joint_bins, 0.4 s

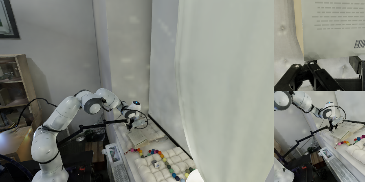R joints 20 42 11 -94 7 137 -84, 587 376 74, -8 20 -98, -96 -28 3, 59. Camera 392 -695 896, 21 92 -34, 98 -22 0

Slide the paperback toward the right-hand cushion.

127 128 129 128 127 128 128 176
